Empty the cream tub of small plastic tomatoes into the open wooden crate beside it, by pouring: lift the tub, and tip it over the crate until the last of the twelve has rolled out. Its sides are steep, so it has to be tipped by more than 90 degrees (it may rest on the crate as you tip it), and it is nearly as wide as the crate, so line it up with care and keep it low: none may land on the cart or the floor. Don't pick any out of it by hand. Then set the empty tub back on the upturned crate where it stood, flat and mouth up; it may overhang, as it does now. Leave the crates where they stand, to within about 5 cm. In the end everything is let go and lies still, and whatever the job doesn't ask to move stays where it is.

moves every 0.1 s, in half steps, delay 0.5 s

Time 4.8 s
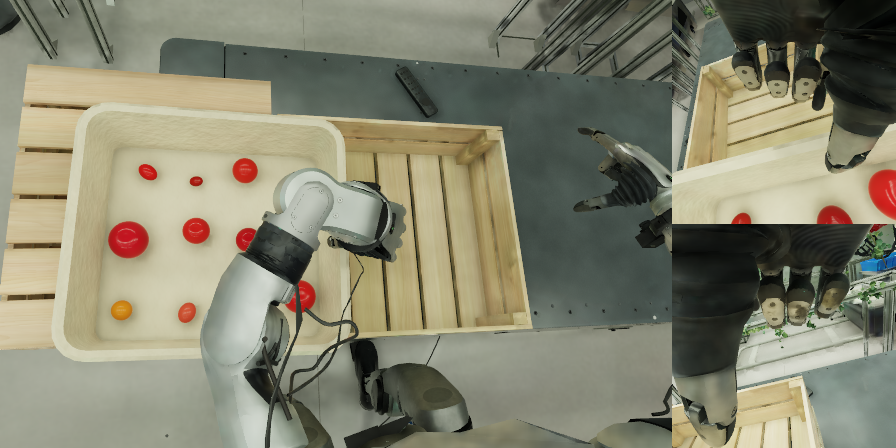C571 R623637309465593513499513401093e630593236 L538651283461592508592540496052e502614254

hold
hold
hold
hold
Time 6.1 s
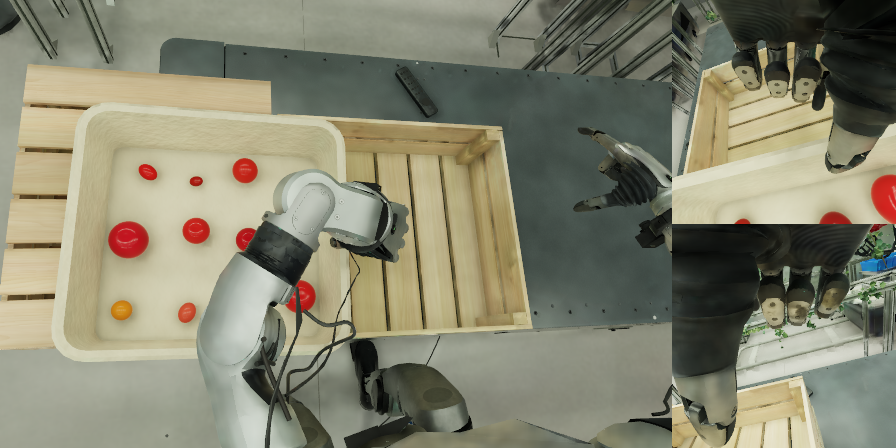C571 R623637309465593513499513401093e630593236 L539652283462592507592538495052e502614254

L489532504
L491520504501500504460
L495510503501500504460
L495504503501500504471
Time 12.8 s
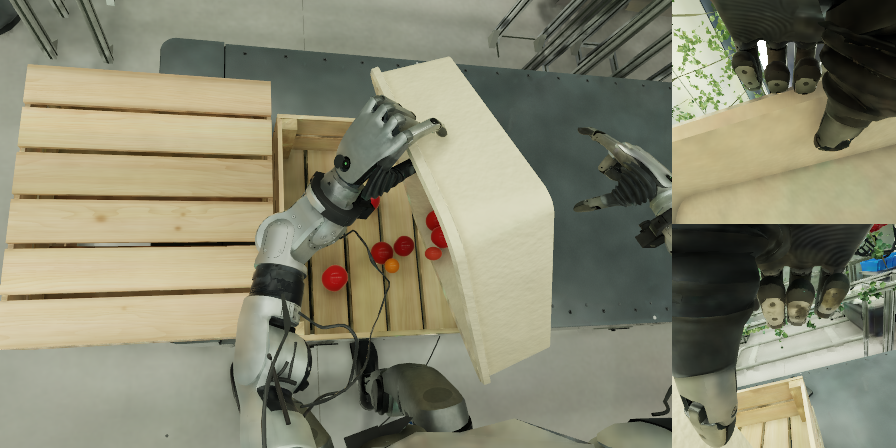C571 R623637309465593513499513401093e630593236 L553610303598495517487411545016e509631248

L499490494502502492490
L499494496
hold
hold
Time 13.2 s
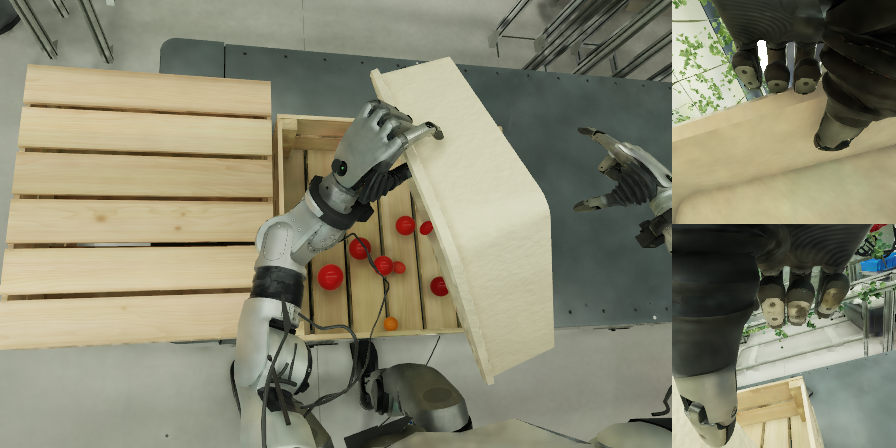C571 R623637309465593513499513401093e630593236 L553610303598492517485411544016e509632247

hold
hold
hold
hold
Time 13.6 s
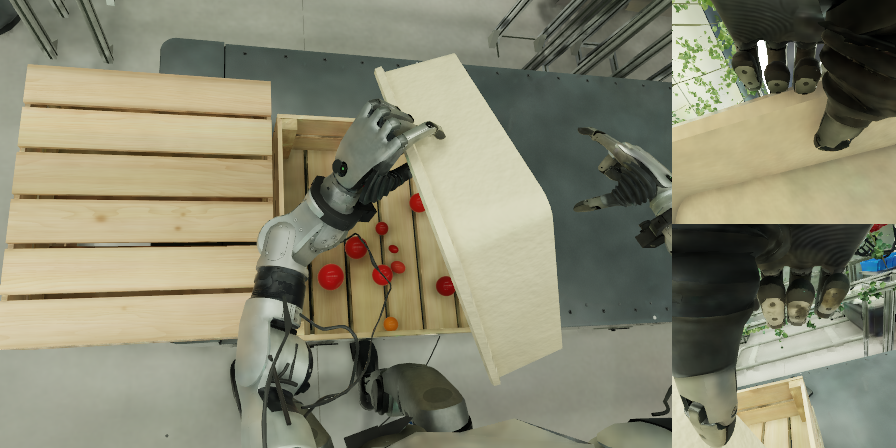C571 R623637309465593513499513401093e630593236 L553608302598488517482411543016e509632247

hold
hold
hold
L513490507501502515490
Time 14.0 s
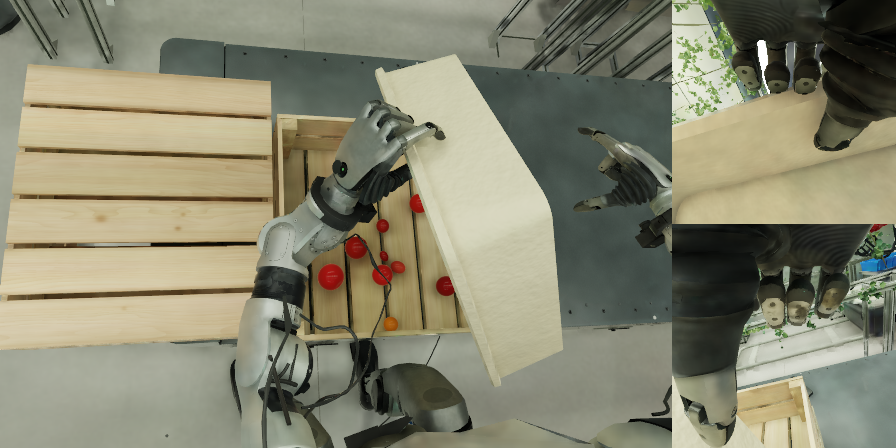C571 R623637309465593513499513401093e630593236 L553608302598488516482412543016e509632247

L526478513503506527490
L542466516504510544490
L548462515504510552490
L551474508503510560490
L555480502503510560490
L558486493503514560490
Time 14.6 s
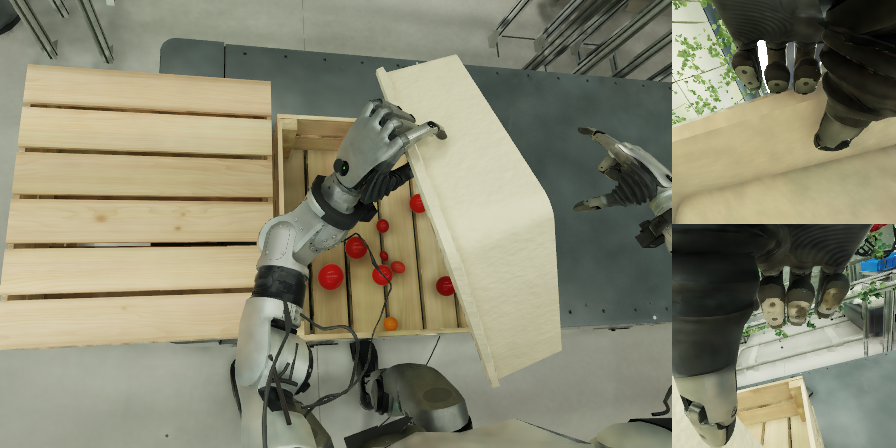C571 R623637309465593513499513401093e630593236 L555607303599495515489410543016e509629249

L561490489503514560490
L563498480501514559490
L562504473501514559490
L555506468501514559490
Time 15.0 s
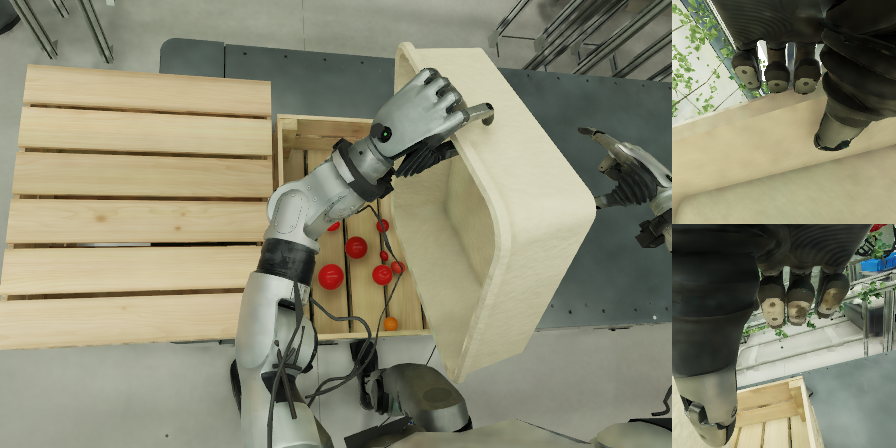C571 R623637309465593513499513401093e630593236 L563602304597522507517410540016e510622253

L549506467503512560490
L535512464503512560490
L523516466505510560490
L500518467505512558490
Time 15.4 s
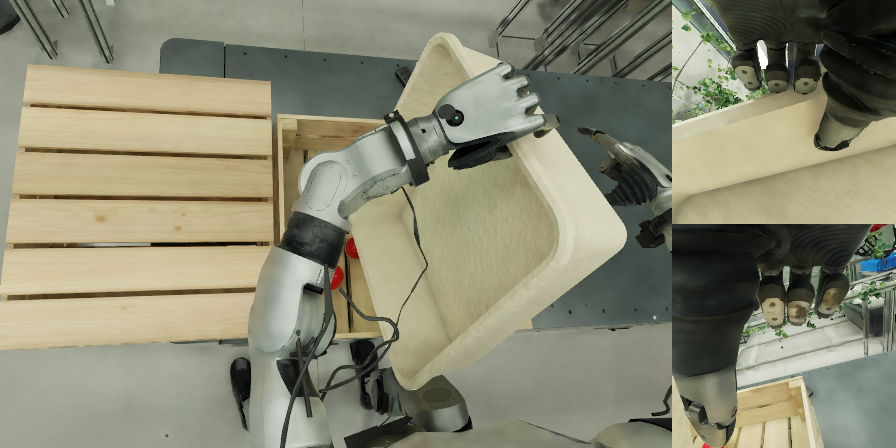C571 R623637309465593513499513401093e630593236 L575599300584555498552422533016e513612257

L486520465505512560490
L461532470507512560490
L442542472507514560490
L414568483511514559490
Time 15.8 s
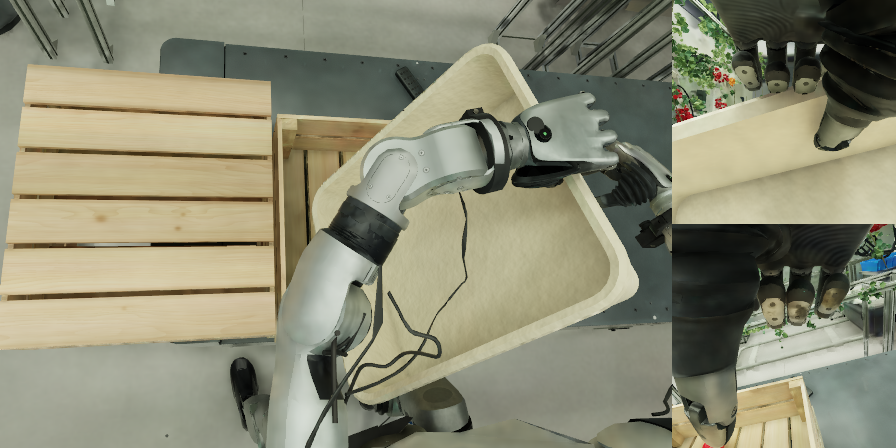C571 R623637309465593513499513401093e630593236 L586600290555583491582447521016e520602257

L398584492513514558490
L387608507514512552490
L390618511513510547490
L391624518514506543490
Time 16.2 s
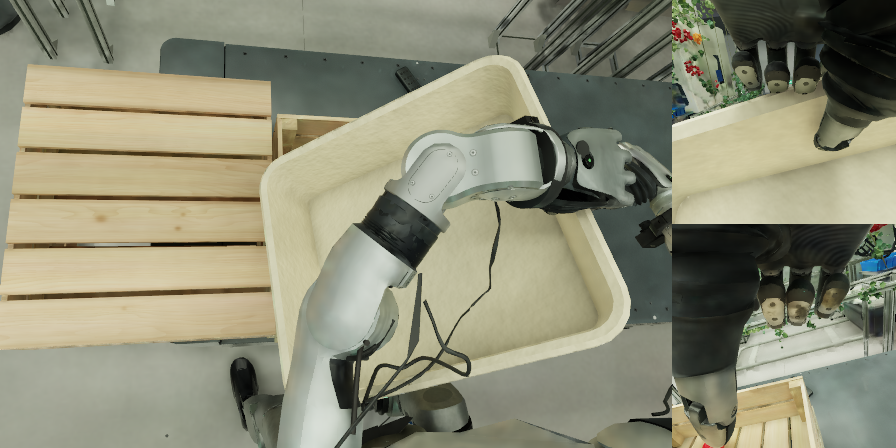C571 R623637309465593513499513401093e630593236 L582605282523597491597478509016e522597257

L388626519518504546490
L389624517518502542490
L387624517516502542490
L401614517514502533490
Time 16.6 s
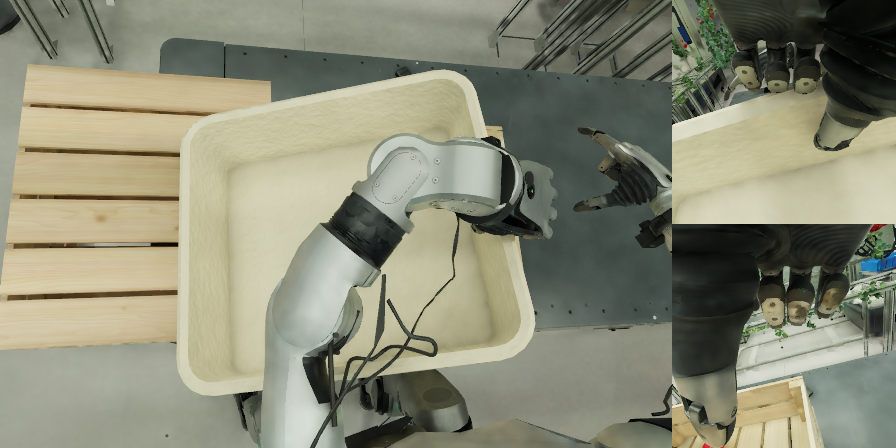C571 R623637309465593513499513401093e630593236 L568619281498600495600502499016e516601258

L417602519513500527490
L437584518513498519490
L451576519511494516490
L466558520508494514490
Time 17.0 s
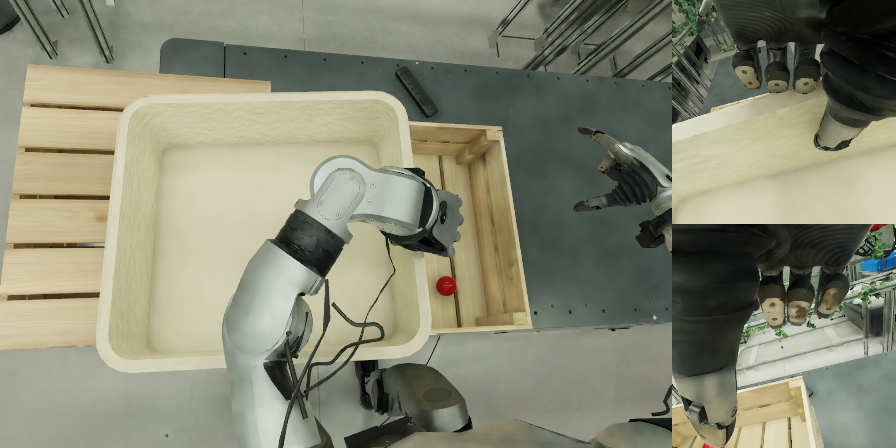C571 R623637309465593513499513401093e630593236 L550641281476597502597524494016e507611256

L472548519508492512490e493506495
L474536517506492509490e492500498
L477530514506492509490
L483518513505494507490
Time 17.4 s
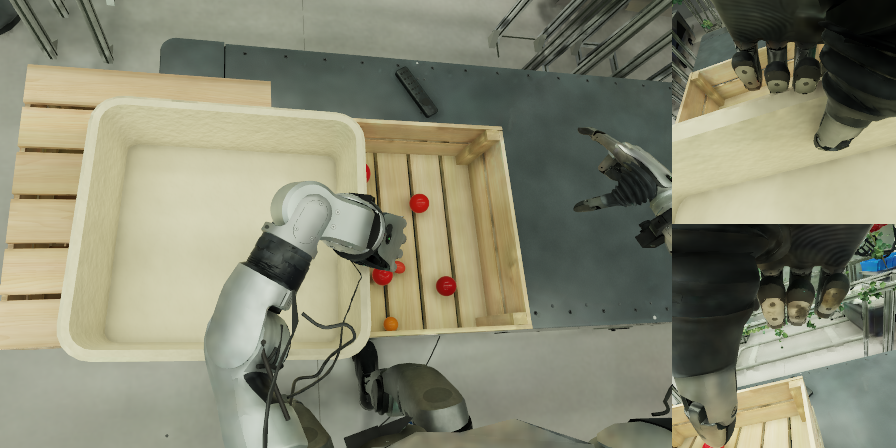C571 R623637309465593513499513401093e630593236 L540661281467594507594534492016e503619252

L486512511503494505490
L486510509501494506533
L486506509501494504533
L486504509503494505524
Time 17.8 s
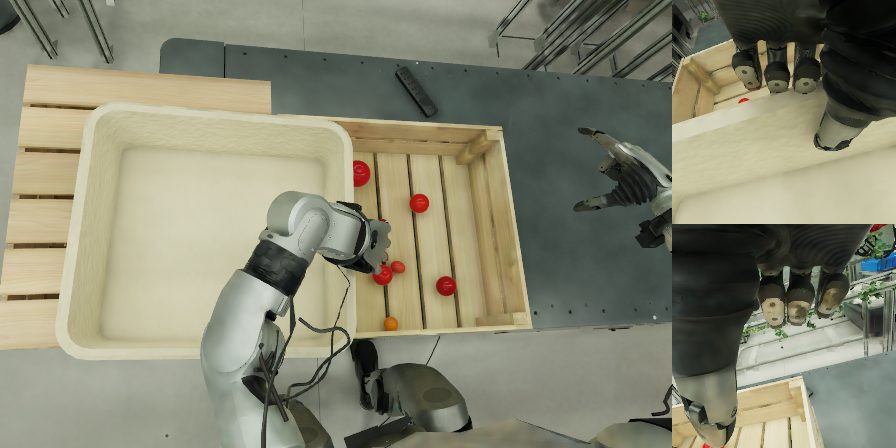C571 R623637309465593513499513401093e630593236 L538667282464593508593536493016e502621251

L484504511505494507506
L484504511505494507500
L486504508503494505500
L489504506501496504500
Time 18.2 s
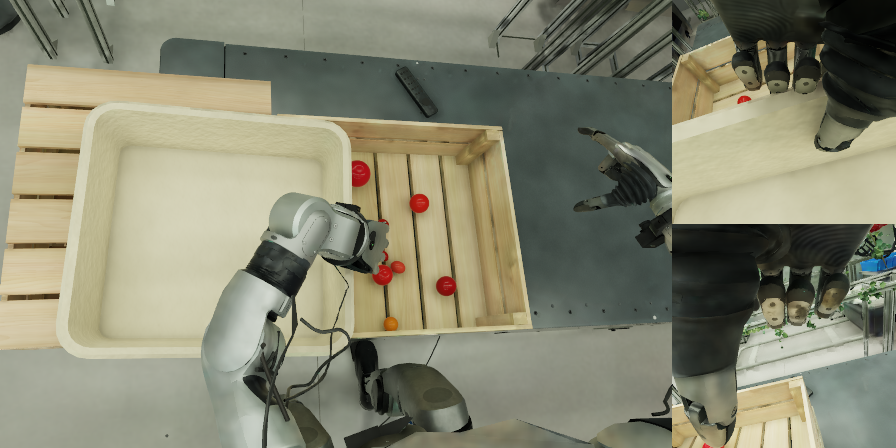C571 R623637309465593513499513401093e630593236 L538668282464593508593536493028e502621251

L491502502
L492504500
L494502499
L496502499
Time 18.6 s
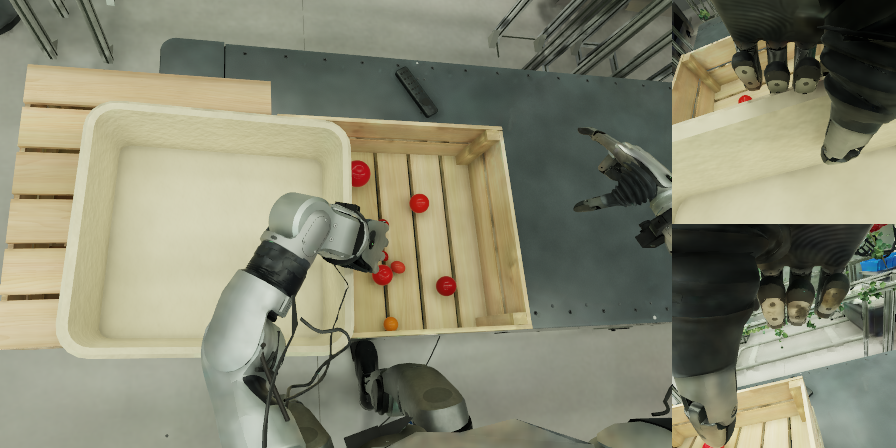C571 R623637309465593513499513401093e630593236 L537668283464593509593537494042e502621251

hold
hold
L504496499500500500524
L513492498500500500524
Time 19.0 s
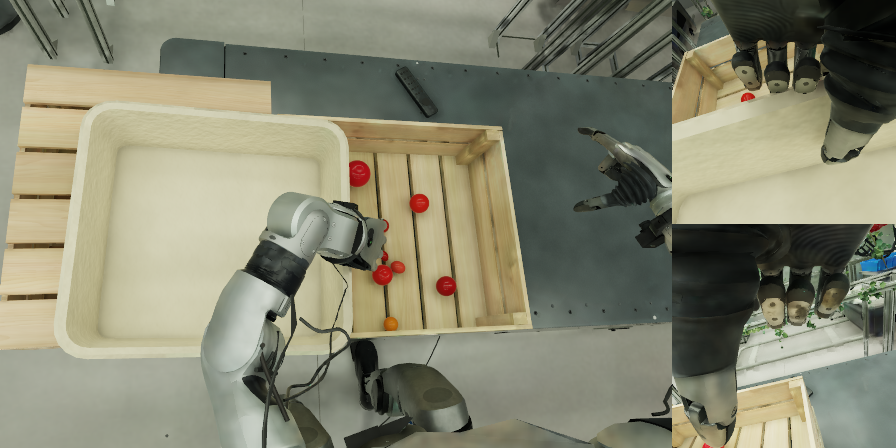C571 R623637309465593513499513401093e630593236 L537668283463593509593537495042e502621251

L520464500500500500538
L529436497499500496528
L527402495498502491515
L522386490498502489500
L509386483498504489500
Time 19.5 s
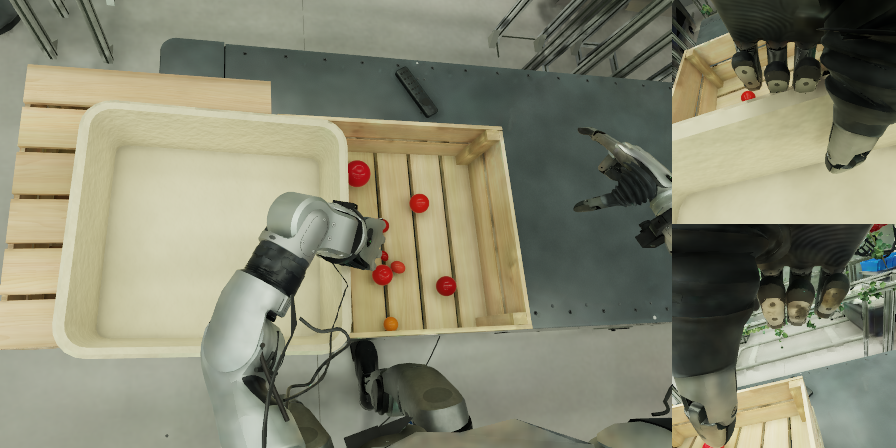C571 R623637309465593513499513401093e630593236 L536668284460591509592540496064e503621252

L500398478498504489500
L496428477496504491500
L498452479496504491500
L505474485498504491500
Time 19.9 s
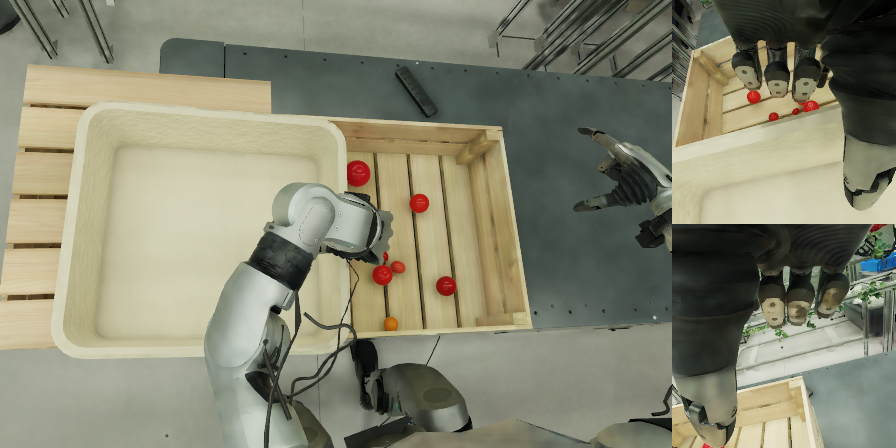C571 R623637309465593513499513401093e630593236 L537656284457590509590543498089e502617253

L510484492500504492500
L515490495500504492500
L515490497499502494500
L515490497499502494500
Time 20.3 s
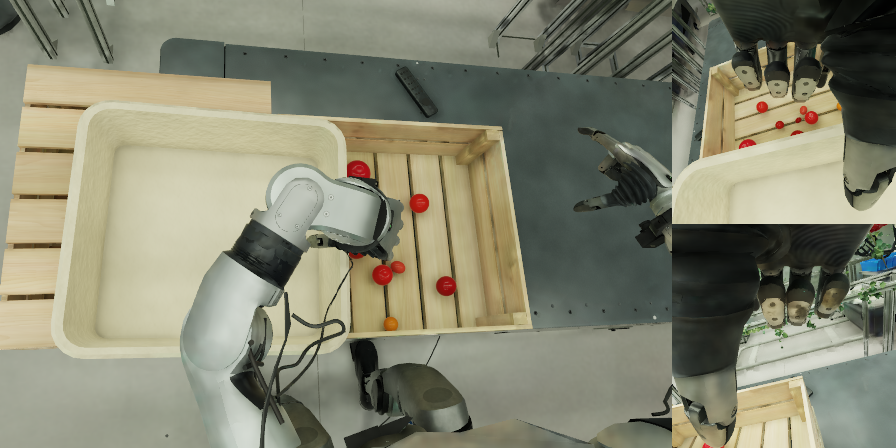C571 R623637309465593513499513401093e630593236 L533643282459591508591542497089e498610253

L515492497499502494500
L511494498499502494500
L506494499
L504496501
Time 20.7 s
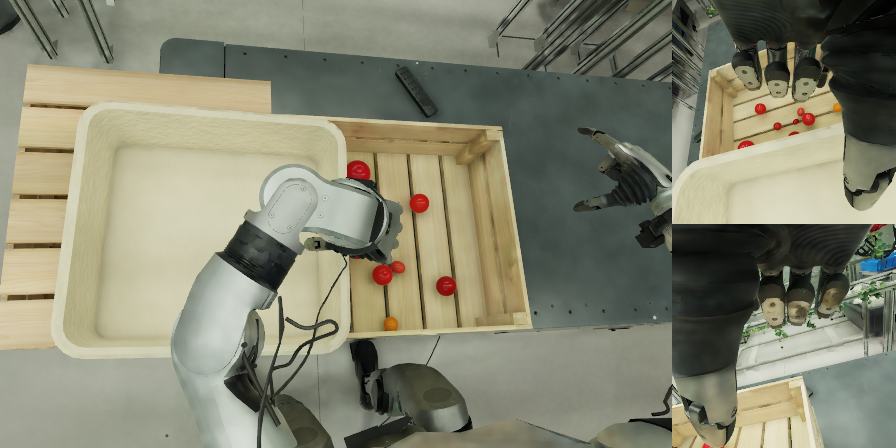C571 R623637309465593513499513401093e630593236 L533642281459591509591541497089e497609253

hold
hold
hold
hold
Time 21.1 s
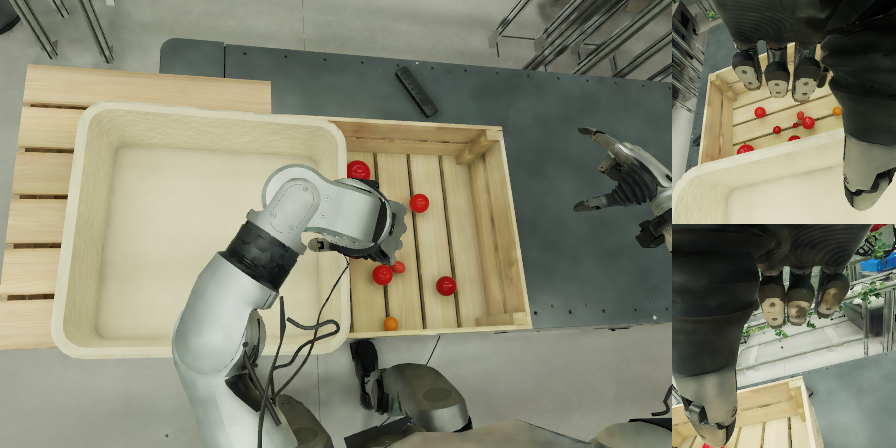C571 R623637309465593513499513401093e630593236 L534641281461592509592540496089e497609253

hold
hold
hold
hold
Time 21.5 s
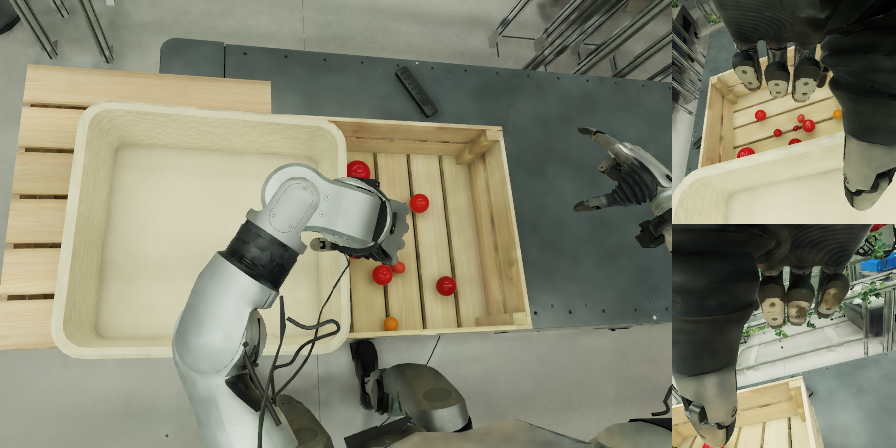C571 R623637309465593513499513401093e630593236 L535641281462592508592538496089e497609253

hold
hold
hold
hold
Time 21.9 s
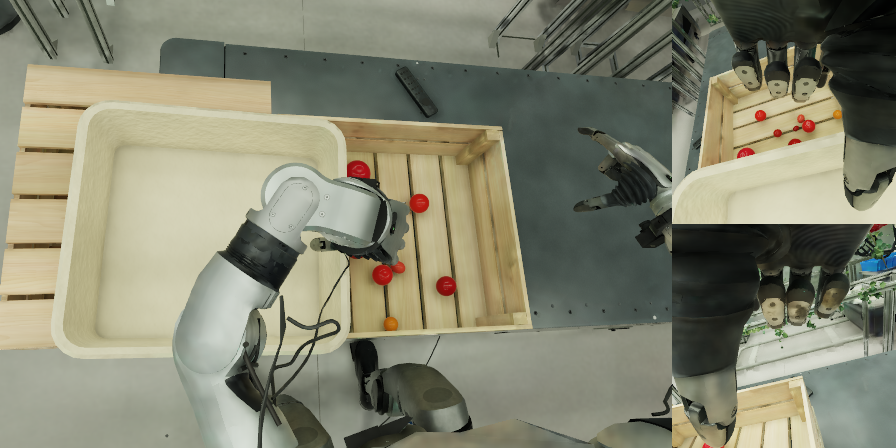C571 R623637309465593513499513401093e630593236 L535641281462592508592538496089e497609253

hold
hold
hold
hold
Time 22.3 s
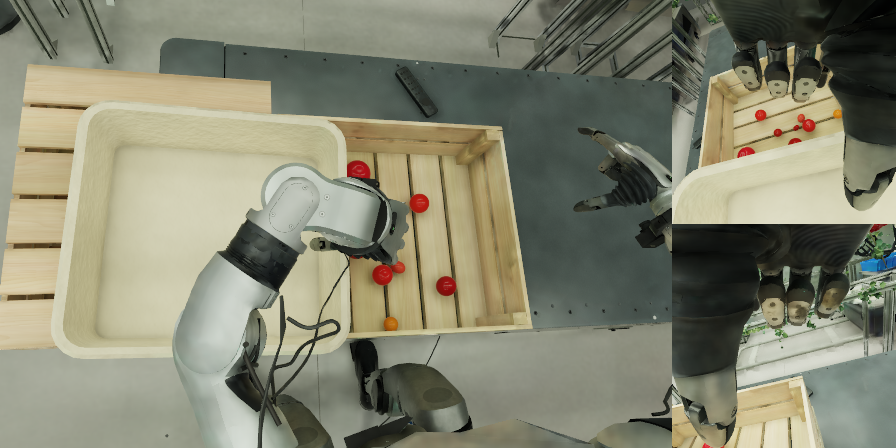C571 R623637309465593513499513401093e630593236 L535641281462592509592538496089e497609253

done
